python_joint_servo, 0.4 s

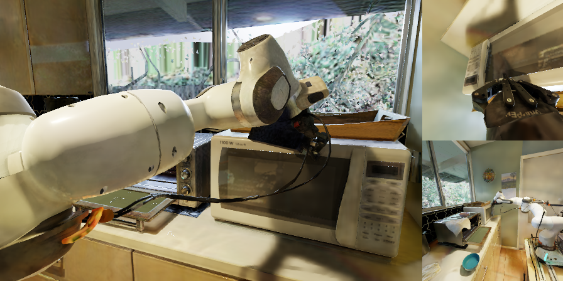R joints -75 69 88 -59 -81 123 15, 726 -529 274, 58 -30 -76, 47 88 1, 0. Camera 27 -604 434, 86 47 -18, 48 -88 -1
arm.servo_j([-1.316, 1.207, 1.539, -1.034, -1.406, 2.147, 0.267])
arm.gripper.move(0.000)

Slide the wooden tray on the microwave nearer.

arm.servo_j([-1.314, 1.212, 1.535, -1.029, -1.424, 2.173, 0.261])
